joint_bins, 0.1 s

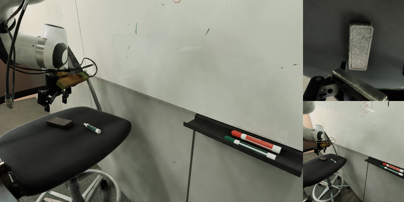R joints -7 42 39 -119 -26 156 -59, 474 376 -9, -6 27 -96, -96 -27 -2, 89. Camera 163 -375 301, 75 54 -38, 58 -81 -1

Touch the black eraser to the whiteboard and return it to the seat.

129 128 128 130 129 127 129 255
